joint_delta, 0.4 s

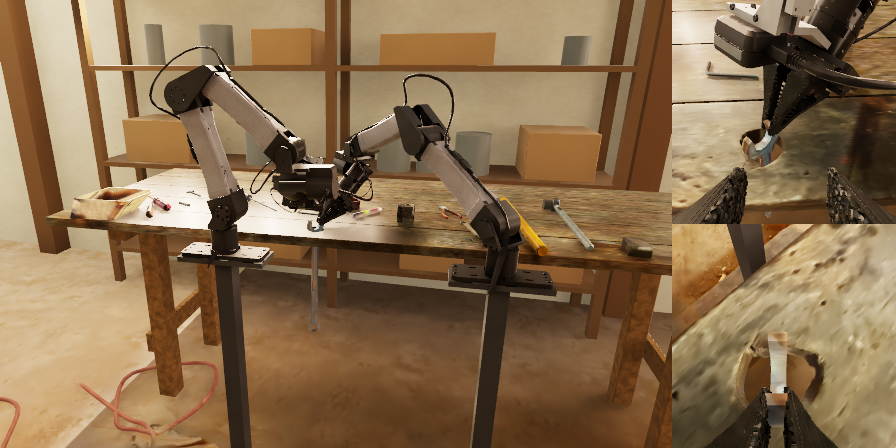R joints 47 146 121 -61 -45 -84, 251 140 23, -49 52 -70, 73 68 0, 9. L joints -91 73 32 -46 -64 -85, 149 131 105, 90 -5 -44, -6 -100 -2, 44. Camera -982 -178 435, 93 21 -32, 22 -98 0

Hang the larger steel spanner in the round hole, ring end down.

R499511511493504499531 L500500500500500500501
